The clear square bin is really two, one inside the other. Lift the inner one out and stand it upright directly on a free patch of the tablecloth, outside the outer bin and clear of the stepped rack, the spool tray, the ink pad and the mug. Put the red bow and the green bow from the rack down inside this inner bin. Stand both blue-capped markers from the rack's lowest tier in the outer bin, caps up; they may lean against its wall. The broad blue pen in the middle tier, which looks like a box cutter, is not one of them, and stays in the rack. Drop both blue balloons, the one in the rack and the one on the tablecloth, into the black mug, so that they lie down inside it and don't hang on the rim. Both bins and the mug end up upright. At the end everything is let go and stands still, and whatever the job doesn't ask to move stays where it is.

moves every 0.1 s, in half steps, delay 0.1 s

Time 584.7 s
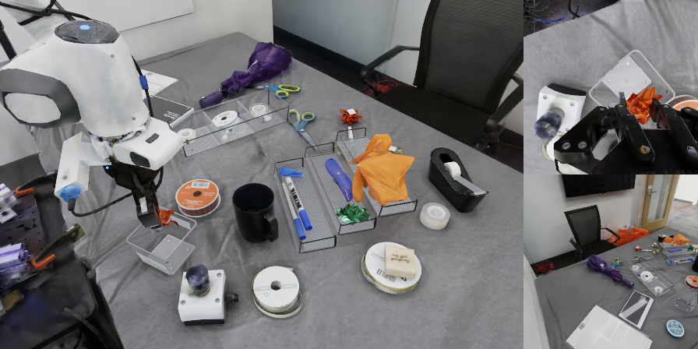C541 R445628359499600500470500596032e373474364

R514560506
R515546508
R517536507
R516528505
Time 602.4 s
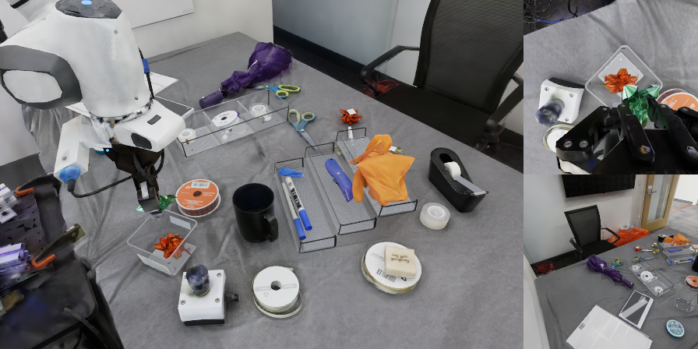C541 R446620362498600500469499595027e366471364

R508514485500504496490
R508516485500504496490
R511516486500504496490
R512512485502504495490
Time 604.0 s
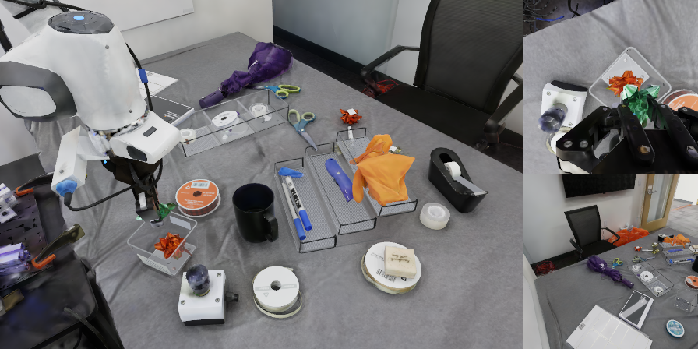C541 R447622360500600500472500596027e369472364

hold
R503518501501496502490
R504536500501492502490
R506556499498492501490
R507564501
R508564503
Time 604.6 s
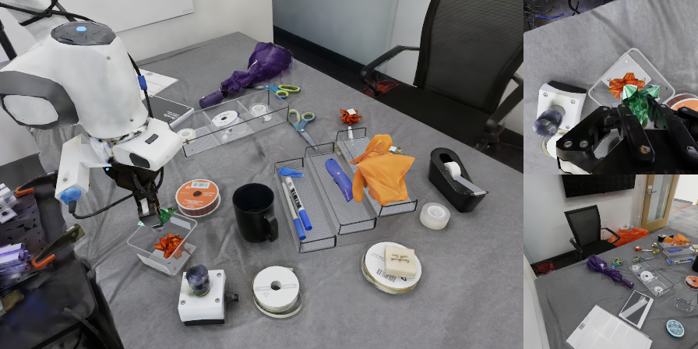C541 R447628359501600500468500595027e373474364

R509556504
R509542504
R508534503
R508526503
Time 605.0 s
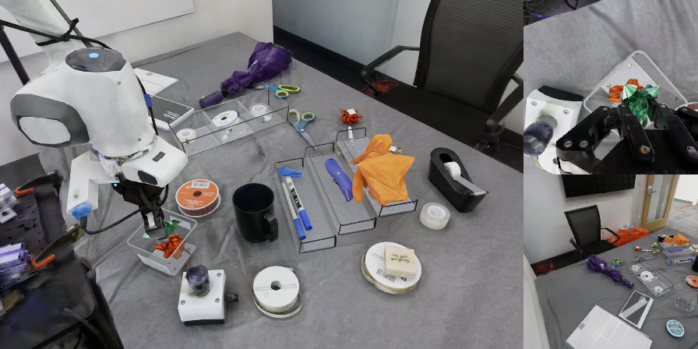C541 R447635359500600499468501595027e380477365

R508522503
R508520503
R508520503
R506522504
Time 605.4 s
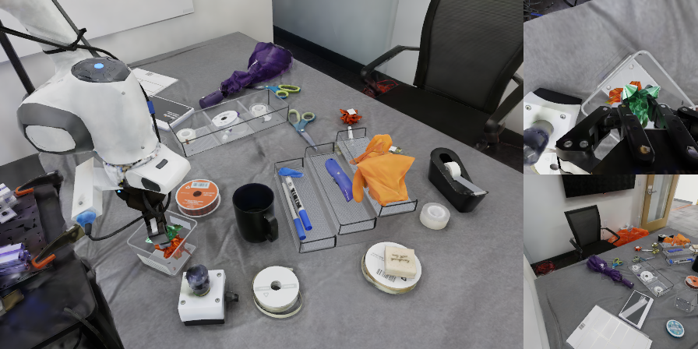C541 R447638359500600499468501595027e383479365

R506516504503500501539
R506510504503500501539
R506504504503500501539
R505502502500500500530
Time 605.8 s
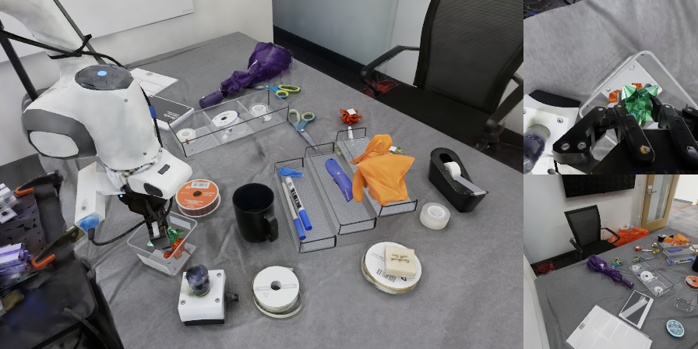C541 R447640359500600500468500595044e385480365

R504502503500500500522
R502502504500500500513
hold
hold
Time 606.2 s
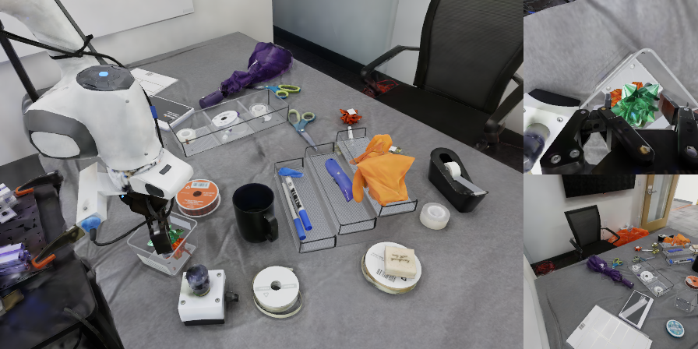C541 R447640359500600500468500595066e385481365

hold
hold
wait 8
R500472500
R500446500
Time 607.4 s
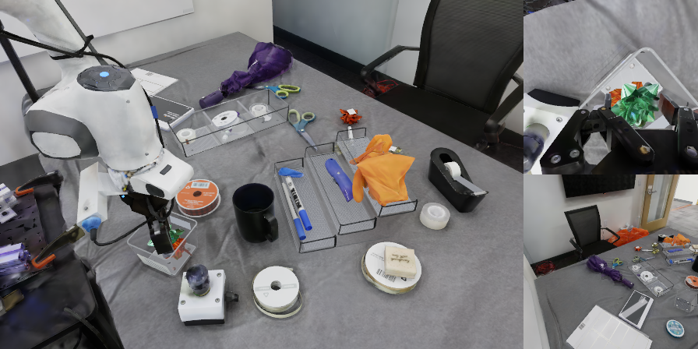C541 R448640359500600500468500595066e384480365

R504408503501510497461
R502374504503520496461
R500364509504532494465
R497368515503540492474
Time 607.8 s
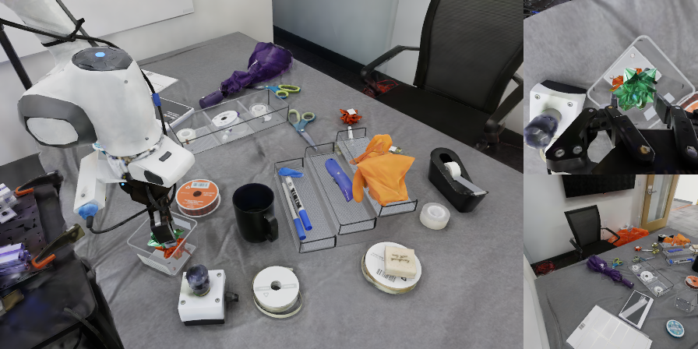C541 R452629359504600500476501597043e377476365

R498388523504546491483
R501410529504550491493
R511432535504550491500
R522450538504552491500
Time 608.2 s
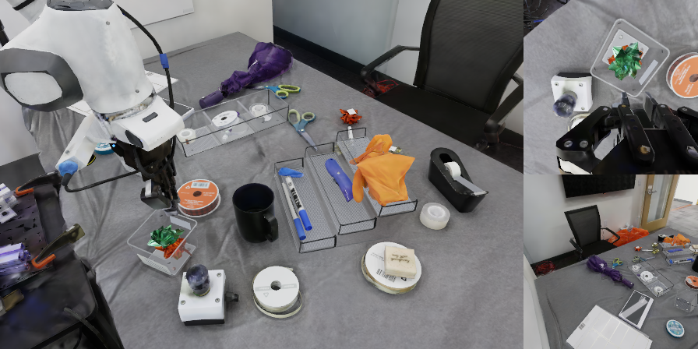C541 R457615362511599499501500600026e366471364

R533466544505552493500
R549476547504552491500
R564484551504550489500
R574494552504550489500
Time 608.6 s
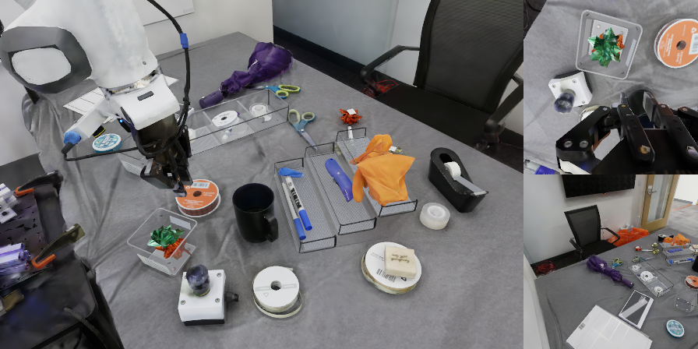C541 R463610368517599498528497596027e365471365

R579504554504552489500
R583510554504552489500
R585514553501552488500
R588514550501552488500
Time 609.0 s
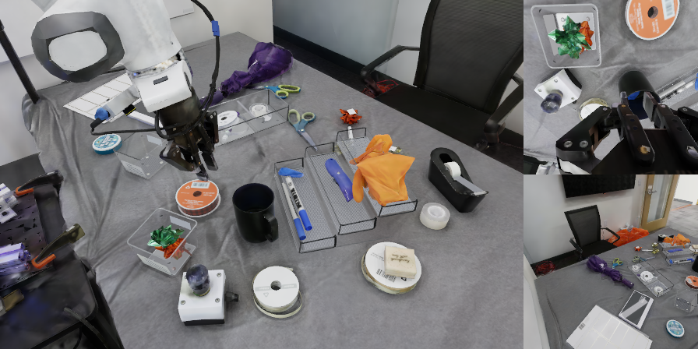C541 R474609376522597495552493585027e371473368

R590512549501552488500
R590510549501552488500
R589510547501552488500
R588510545499552489500
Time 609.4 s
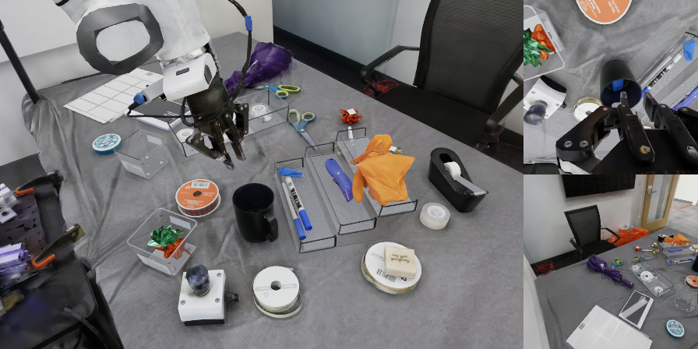C541 R487610384528596490572486568027e379478374

R585510544497552490500
R585508544497552490500
R588514545497552490500
R590520544497552490500
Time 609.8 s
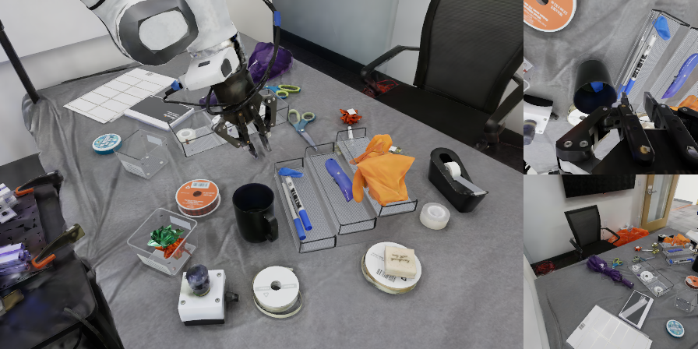C541 R499611392531594485586479546027e386484382

R586538537496548493500
R582554533496546493500
R569560526496538496500
R553574516496526497500
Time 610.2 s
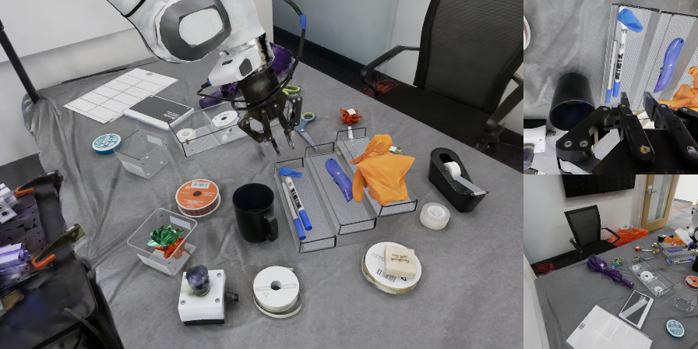C541 R510616396532592478593474525027e393493389

R539584507496516500500
R530586501496510502500
R524570499498506501500
R522558500
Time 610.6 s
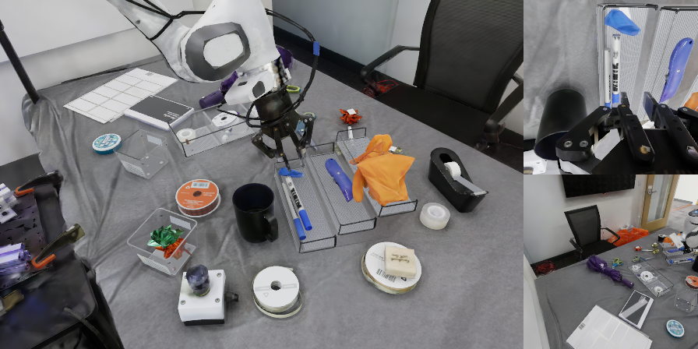C541 R514629396530592474595474519027e400502394

R519548502
R516540501
R514534502
R511528504
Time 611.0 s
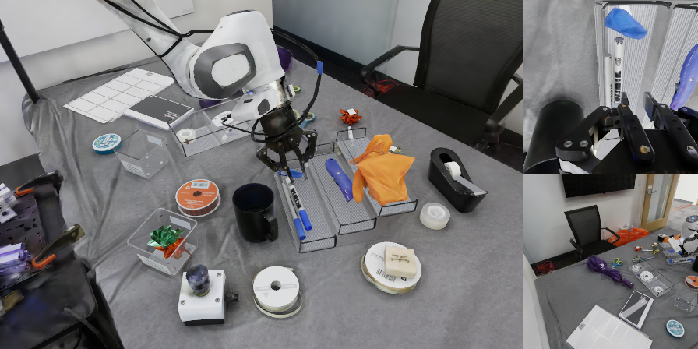C541 R515636395530592474595474519027e403508396

R509524504
R507516505
R504514504
R502514504
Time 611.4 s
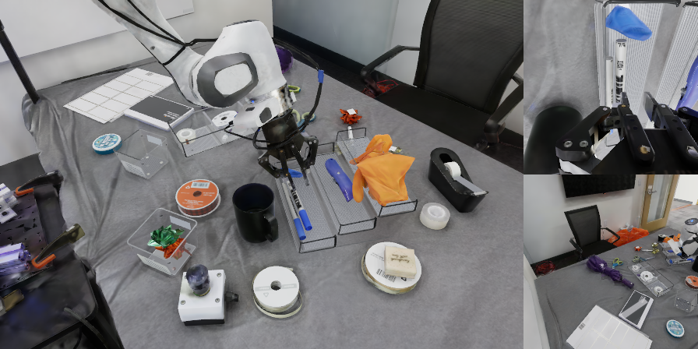C541 R516639395530592474595474519027e404510396

R500516500
R498514501
R499510503
R500504504
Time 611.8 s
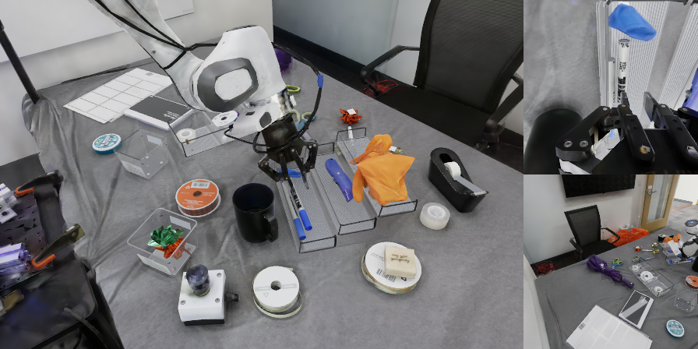C541 R515641394530592474595474519027e405511396

R501500506
R501500506
R501500506
R501500506
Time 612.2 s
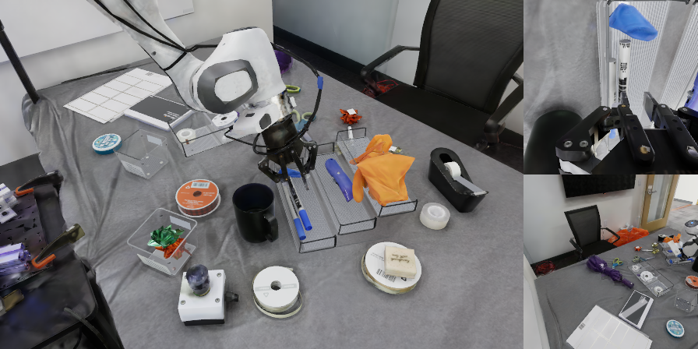C541 R515641394530592474595474517027e405512396

R500500504
R500500504
hold
hold
